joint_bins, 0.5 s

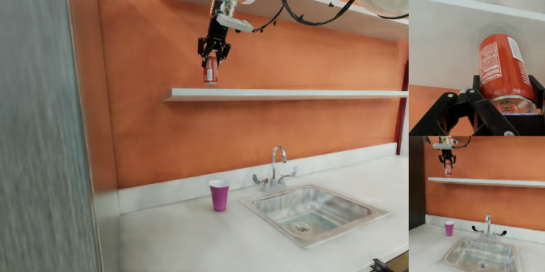R joints 4 15 7 -62 -1 102 -3, 701 119 604, 40 9 -91, -19 98 2, 58. Camera -47 463 438, 92 -38 -14, -39 -92 -3

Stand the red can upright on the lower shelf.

128 128 128 127 128 129 128 52
